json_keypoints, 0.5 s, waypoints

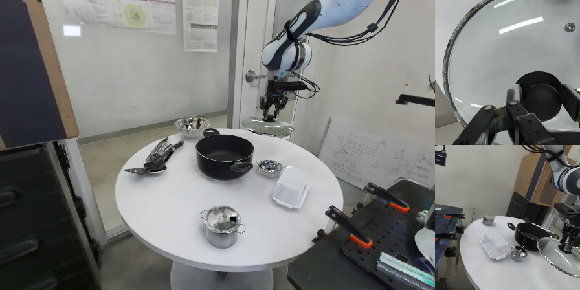R 684 -190 192, 2 3 -100, 28 96 4, 44. Camera 45 542 509, 74 -51 -45, -55 -83 2
{"arm": {"points": [681.7, -193.5, 311.7, 675.3, -220.3, 190.6, 693.3, -158.8, 193.0]}}

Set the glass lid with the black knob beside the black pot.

{"arm": {"points": [688.7, -210.8, 227.6, 686.7, -218.1, 107.2, 693.7, -195.0, 108.1]}}
